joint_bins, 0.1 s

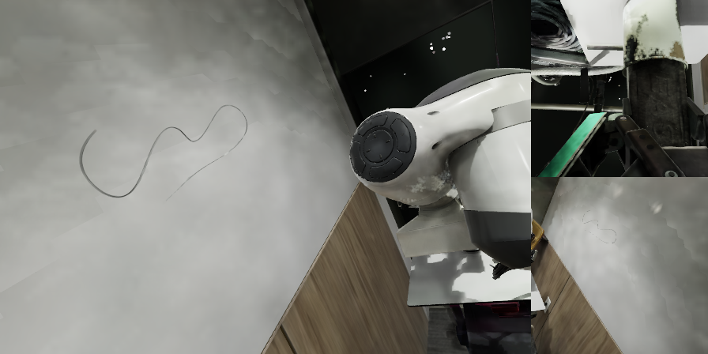R joints -46 -81 102 -150 37 109 91, 299 41 164, -4 -82 -58, 100 -2 -5, 50. Camera 239 607 434, 58 -79 -18, -77 -47 -44

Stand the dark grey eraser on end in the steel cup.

127 129 129 128 128 129 129 26
